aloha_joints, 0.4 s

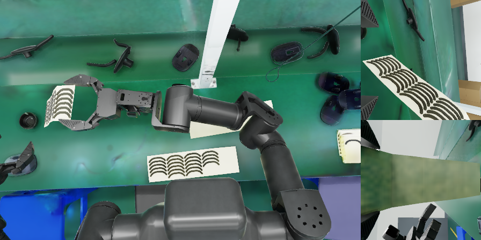R joints -58 -3 64 -98 125 -28 0, 355 370 347, 11 99 -3, -99 11 0, 102. L joints 47 31 76 -120 34 40 -63, 281 556 216, 81 -26 -53, -30 -95 0, 108. Camera 158 34 1113, 17 -1 -99, -4 -100 0
[0.819, 0.538, 1.330, -2.100, 0.602, 0.690, -1.101, 1.00, -1.013, -0.053, 1.123, -1.710, 2.181, -0.497, -0.002, 0.94]

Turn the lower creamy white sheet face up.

[0.819, 0.538, 1.330, -2.100, 0.602, 0.690, -1.101, 1.00, -1.026, -0.059, 1.137, -1.708, 2.171, -0.487, 0.004, 0.89]
